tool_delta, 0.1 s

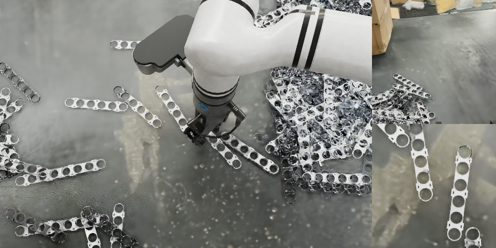R 37 657 236, 0 100 0, 75 0 66, 29. L -346 517 322, 4 59 81, 100 0 -5, 62. Camera 675, 0 93 36, 100 0 0

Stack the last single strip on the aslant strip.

R500501505500500500499
